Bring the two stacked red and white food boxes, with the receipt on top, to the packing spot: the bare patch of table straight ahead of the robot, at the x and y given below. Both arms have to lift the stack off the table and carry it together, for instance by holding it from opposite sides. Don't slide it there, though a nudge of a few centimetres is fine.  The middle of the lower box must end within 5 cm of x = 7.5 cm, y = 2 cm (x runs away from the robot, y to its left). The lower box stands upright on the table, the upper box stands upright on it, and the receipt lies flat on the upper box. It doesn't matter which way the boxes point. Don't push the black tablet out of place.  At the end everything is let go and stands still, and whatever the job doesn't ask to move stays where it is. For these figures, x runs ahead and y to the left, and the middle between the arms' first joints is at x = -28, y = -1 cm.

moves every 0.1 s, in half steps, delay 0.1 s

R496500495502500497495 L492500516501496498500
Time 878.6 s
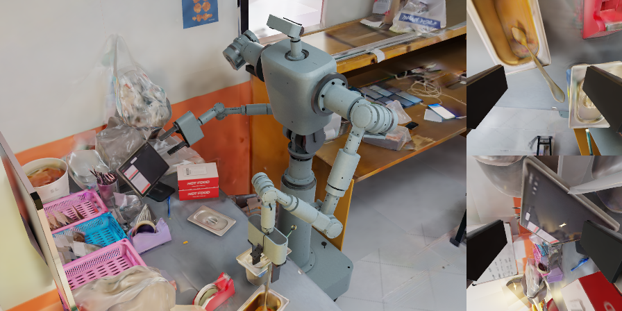C534 R423792696422535449530594519088e571768747 L527793510500600498442502581088e583773543

R489506495506498494495 L488502535504494498500
R482504491509498489486e461530501 L475500563506488499500
R478506486512496486487e444538501 L465500585508482498500
R479502481516494484479 L454500609509480497500
R482504481516494479481 L447500623511478495500
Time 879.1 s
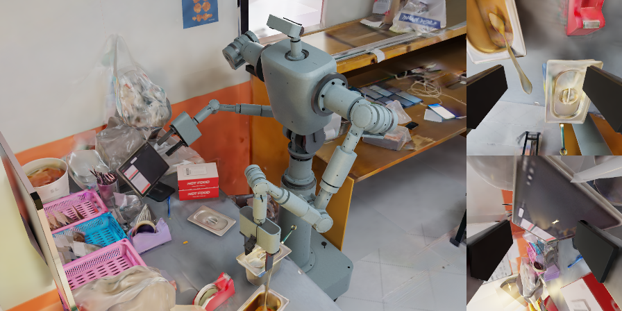C534 R421794691428547449540588525067e563774744 L521793524502600502432500573088e576773552

R486502486516496479477e411544496 L443500628512476496500
R491500489516496479481e406542514 L445500629512476496500
R499500494518492481477 L447500630512476496494e466492573
R505502496515494481480 L448502629512476496494e473492562
R513502499515496481480 L447502626509478497500
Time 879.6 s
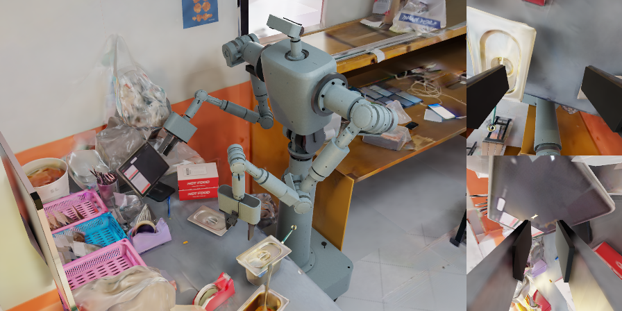C534 R422795686444569453556573539025e540784738 L506792557503599512415496553084e562772573

R521502502516494479484e416518499 L446502628511476495500
R524502504514494478490e417516505 L447502630512476496500e486492524
R528504509516494479495 L450504625512476496500e489494498
R532504509516494479500 L452506622511478495500
R535504512516494479500 L451506621508478496500
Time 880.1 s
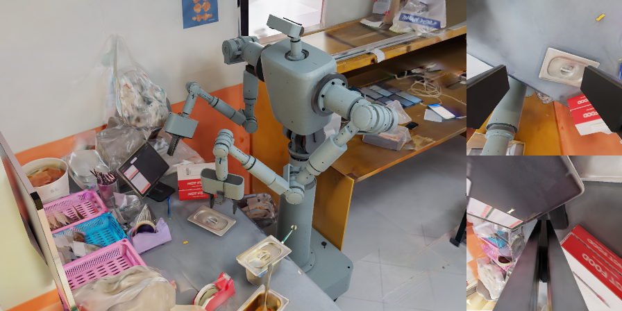C534 R431797686465585461568552552000e522788735 L491793591502597523404495529083e557769583

R540502512514494478500 L450506623509476497500e477482487
R544504513516494477500 L450506623511476495500e472478481
R548504515516496479500 L452506619509478494500
R550504514516496479500 L450508618508476496500
R548504515513494480500 L455508607507478497500e463462480
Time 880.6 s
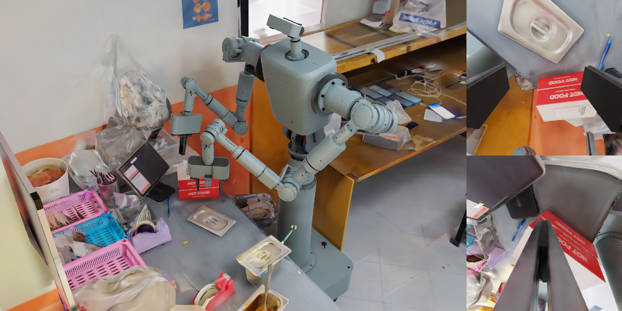C534 R445798688487595472573528562000e510788731 L476795624498595532400497504083e550763581

R540502512511496483500e472500506 L462506593507484497500e461458476
R533504512509498487500e478500512 L469506571504488498500
R524504511508496491500 L477504557502490497500
R515504510507498493500 L484502542504492498500e478474493
R509502508503500495500 L489502527
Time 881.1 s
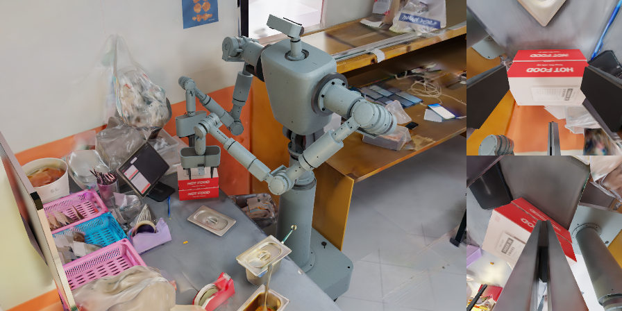C534 R456798690501598480573513567000e505788731 L467796645495593537401499488083e542755577

R503502507 L497502515
R498502506 L501498506
R497502505 L502498504
R497502505 L499500504
R497502505 L499500504
R497502505 L502500504
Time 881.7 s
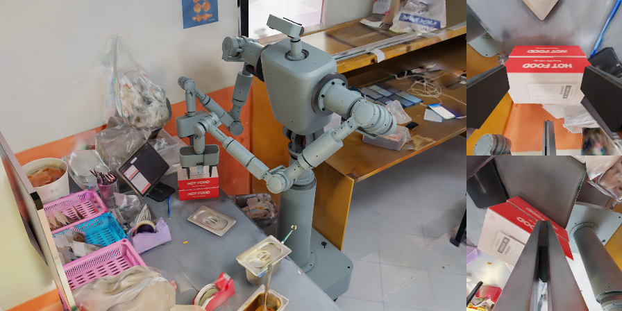C534 R457798691503598481573511567000e505788731 L465797647495593537401499487083e541753577

R498502503
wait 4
R502512497 L497512498503498499500
R506524494503498499500 L496526495506496502500
R510546492 L496552495507498500500
R508564488 L496574495506498499500
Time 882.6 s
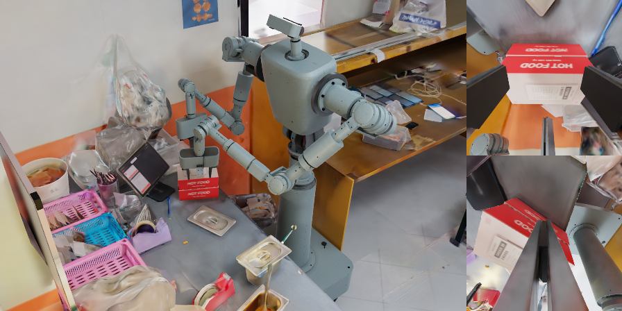C534 R457802690502598482573511567000e508788732 L465800648494592540401499486083e542755577

R509574494 L499584497
R507580497e547502541 L503590502
R507574497e537500539 L502580504
R506566499 L503572502
R505546496 L503552507
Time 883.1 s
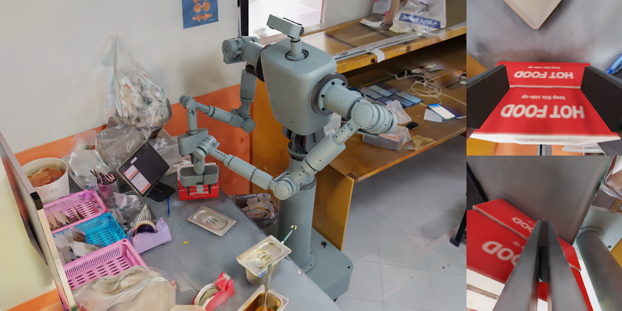C534 R457821688502598482573511567000e519788740 L464822647493591541401499485083e547760578

R506532494 L501536513
R504518491 L499520512
R504506491 L500506514
R503500488 L497498515
R502498487 L497496515
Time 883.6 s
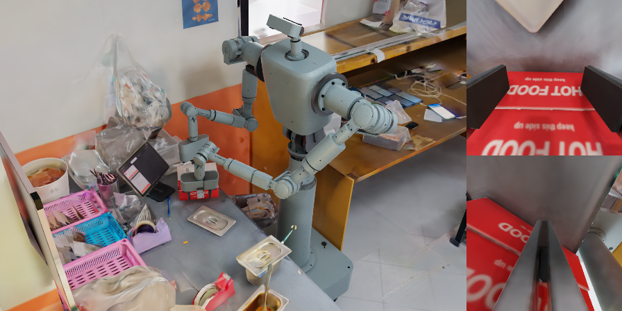C534 R459828686503598483573510568000e523788741 L464829650494591541401500485083e548761580

R501498488 L498496513e498498511
R501498491 L498496511
R502500494 L498496506
hold
hold
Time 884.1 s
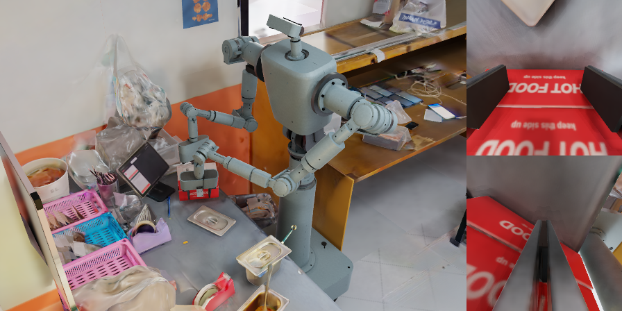C534 R458828685503599484573509567000e522788740 L463829651494592540401500486083e547760581

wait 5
R502498494 L501496506
R503496492 L499494509
R503490492 L500490507
R502486494 L501486503
R501476496 L499474504
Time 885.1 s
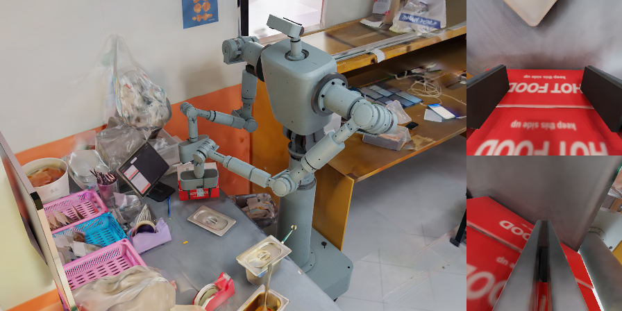C534 R459827685503599485574508567000e521788739 L464828651494592539401500485083e546759581

R501468496 L498466506
R499462494 L497460505
R501458496 L498456503
R499468494 L498466503
R499480494 L498478506
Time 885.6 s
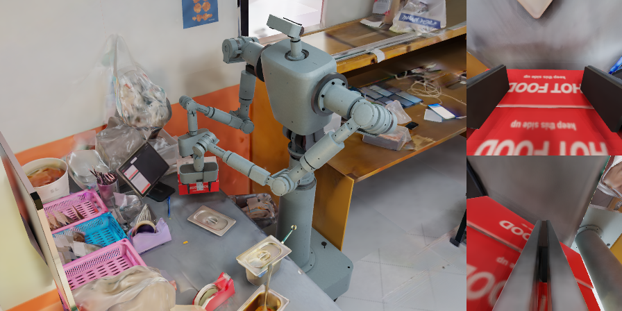C534 R459818685503599485574508567000e518788736 L464819651494592539401500486083e545758580

R501490496e489502505 L499488504
R501496496e494502508 L499494504
L499498504
L499498504
L498496506
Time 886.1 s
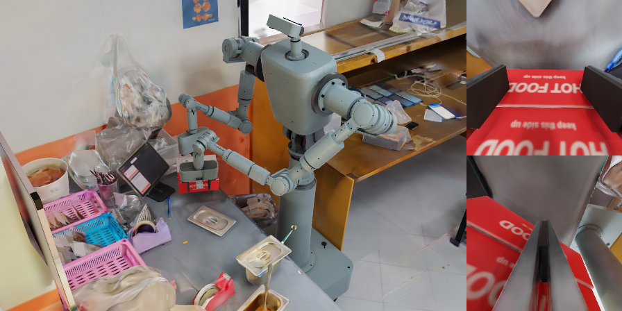C534 R459816685503599485574508567000e516789736 L464818651494592539401500485083e545758579

L498496506
L499498504
L501498506
R506498492 L506496499
R510498485 L508496491
R519498472 L517498482
R524498463499496502500 L525498473502496501500
R531498451500490500500 L534498460500492500500
R534498441498488499500 L542498451498490499500
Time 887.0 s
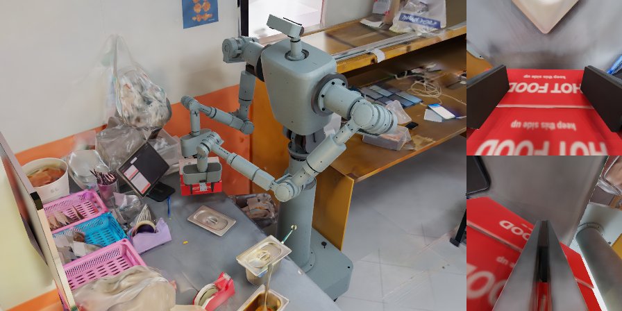C534 R463816679503599485573508568000e517788733 L468817645493592538401500483083e549762574

R536498432497484501500 L551500445497484498500e561550481
R540498426500478500500 L559500441494478498500e573556491
R538498422500474500500 L563502446497474498500
R535496422497472501500e477496470 L562502443495472497500
R534498424498470499500e471496471 L560502446493470496500e574548526
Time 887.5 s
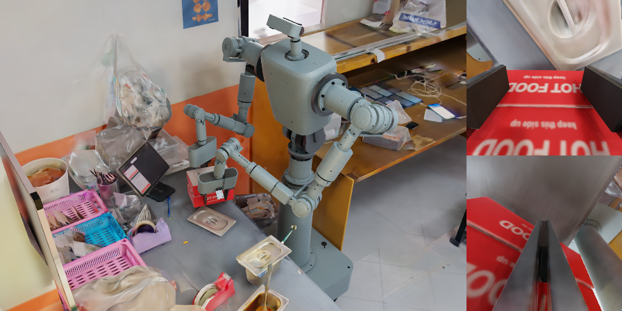C534 R472816661506599486559508580000e517787724 L484817628489594531406500465083e566774568

R532500427500470500500 L557500451495470497500e578550549
R532500427500470500500 L558502460496470495500
R532500427498470499500 L555502457493470496500
R533500426497470501500 L554504455493472496500e564530552
R534500424499470502500e469486460 L556504456496472495500e568528572
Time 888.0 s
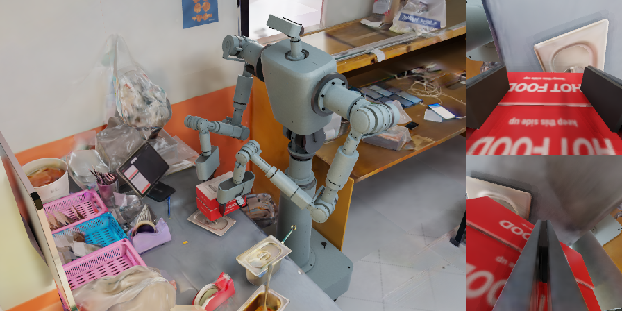C534 R479817641509599488534508594000e511785714 L500818613485597519419499441083e583783574

R539502420500470500500e464484457 L558506460499468494500
R537502419500472500500 L555506453496472495500
R542502420498474499500 L554506447496476495500e553512550
R547502418498476499500 L553506446496478495500e552510566
R544502426500482500500e481476453 L549506456499482497500
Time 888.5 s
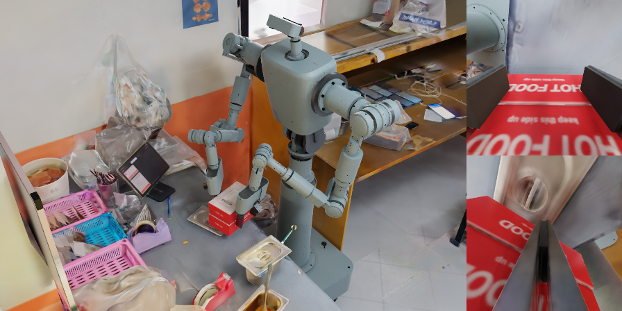C534 R489818620512599491509508599000e505780701 L516819598487599510438500422083e599788586

R542504434498488499500e476478460 L542506456501488498500
R533504447498492499500 L533506462501494498500e527502528
R531502458500494500500 L524506468500498500500e522500536
R524500471 L515504481
R518498481e477492492 L509502489
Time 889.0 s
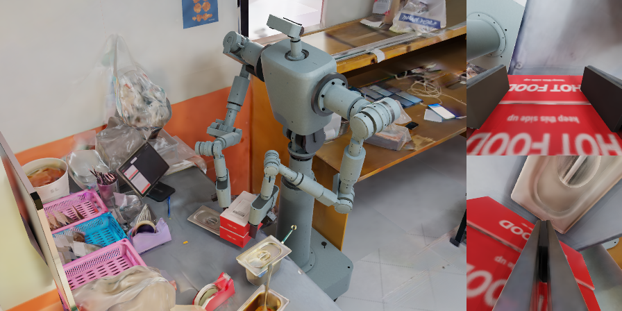C534 R497820606512599492499508600000e503775692 L526821587489599508446501416083e608789592

R509498489e474496499 L502500497
R501498496
R505498496 L495498504
R504498498 L495498504
R504498498 L496498502
R505498496 L496498502
R505498496 L497498505e498498511
R504498498 L497498505e498498511
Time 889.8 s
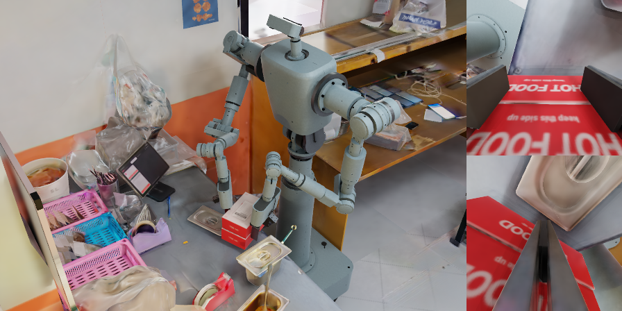C534 R498820605512599492499508600000e500774691 L528821586489599508446501416083e609790592

R504498498 L497498505
R504498498 L495498504
R505498496 L495500504
R506506499498502499500 L495506504
R504514501498504499500 L493510503499506502500
R501518503498504499500 L491514503500508500500
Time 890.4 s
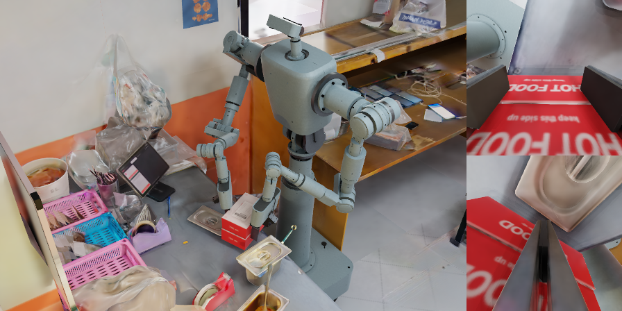C534 R498821605512599492500508600000e500774692 L527822586489599508446500416083e609790593

R498522506500504500500e476506518 L487518506502508501500
R494520508500504500500e469506518 L484514509501506503500
R488516511500504500500 L482510512502506501500
R488508511 L478506514
R485502512 L476502515
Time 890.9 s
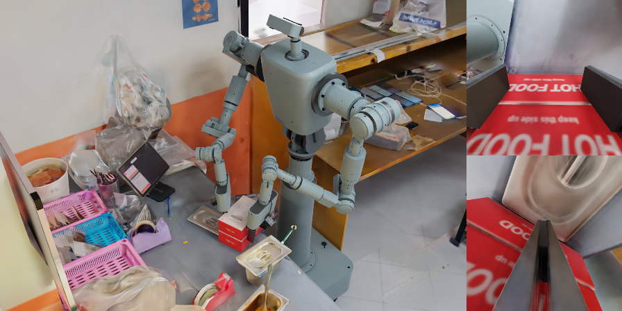C534 R496826607512599492504508600000e496776696 L524826587489599509442501419083e608790592

R483498511e471502514 L477500516
R486498510e467500514 L479498517
R487498508 L480496516
R489498505 L482498512
R493500503 L486500510
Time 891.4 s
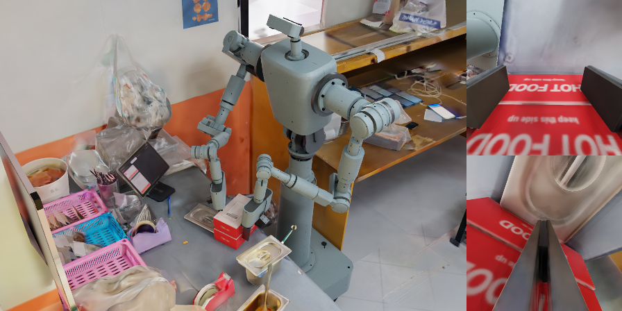C534 R491826611512599492504508600000e491777699 L520826590489599509442501419083e604789593

R496502502 L489502509
R500504500e484500506 L491504506
R503504499e481498507 L495504504
L495500504
R504498498 L495498504
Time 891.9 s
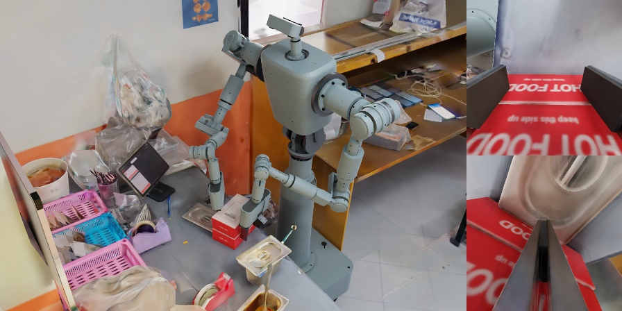C534 R490827612512599492504508600000e488777701 L518827591489599509441501419083e604789593

R504498498 L497500505
R504498498 L498500503
R504498498 L496498502
R503498495 L495498504
R505498496 L497498505
R504498498 L497498505
R505498496 L496498502
R503502499 L499502502
R499504502 L502504501
R495500504 L507502497
R490498508 L512500493
R486488510 L514488490
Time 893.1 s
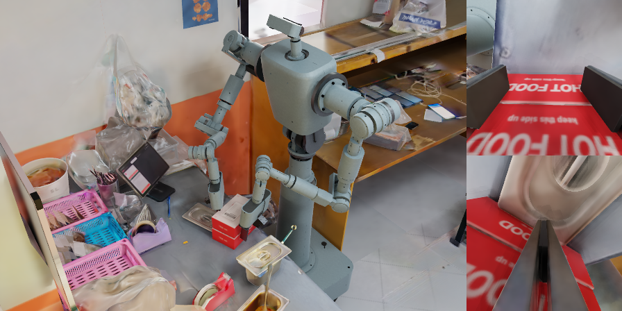C534 R489828612513599491504509600000e487777701 L518827591488599510441501419083e604789593

R483478511 L514476486
R483454511e471490500 L509454479
R483436511e468486493 L504436476
R487424506 L498426474
R491420503 L493418478
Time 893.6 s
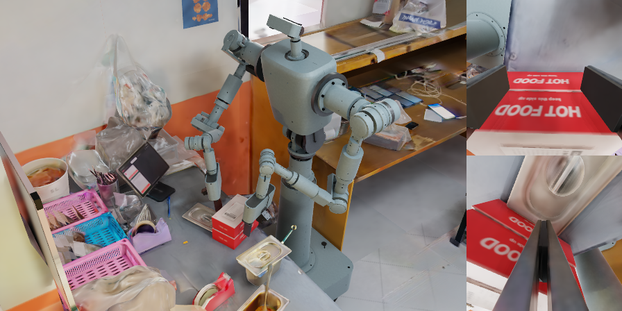C534 R487816615513599491503509600000e482775701 L521816587488599511440501420083e600788592

R494432498 L489430483
R497446498 L488444489
R498464499 L492462494
R499478497 L493478500
R501490498 L497490501
